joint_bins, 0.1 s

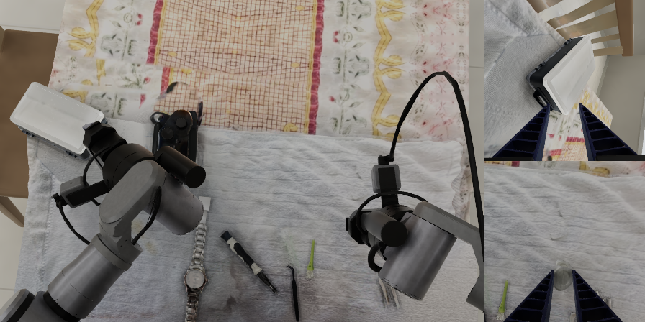R joints -45 -66 60 -116 -44 64 -31, 375 -224 55, 39 6 -92, 15 -99 0, 27. L joints -29 18 -27 -91 -28 94 -75, 469 301 85, 45 65 -61, 49 39 78, 42. Camera 147 -8 1104, 29 3 -96, 10 -100 0

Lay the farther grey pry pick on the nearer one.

129 127 128 127 129 128 129 55 128 128 128 128 128 128 128 104
